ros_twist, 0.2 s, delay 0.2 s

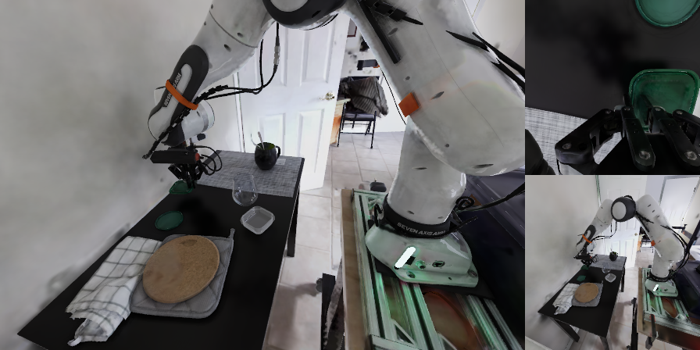R 666 -84 54, 2 0 -100, 96 27 2, 14. Camera 208 414 479, 28 -80 -54, -95 -30 -4

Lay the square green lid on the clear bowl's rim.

twist: {linear: {x: -0.229, y: 0.077, z: 0.116}, angular: {x: 0.00, y: -0.01, z: 1.05}}
gripper: {position: 0.000}
